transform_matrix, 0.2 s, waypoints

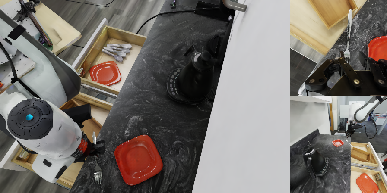R 641 -32 89, 2 -2 -100, 55 83 0, 41. Camera 844 22 714, -30 33 -90, 75 66 -1
matrix: -0.832 0.554 0.021 0.641 0.554 0.832 -0.016 -0.032 -0.026 -0.002 -1.000 0.089; gripper: 0.041

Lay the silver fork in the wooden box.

matrix: -0.817 0.576 -0.003 0.637 0.576 0.817 0.001 -0.026 0.003 -0.001 -1.000 0.089
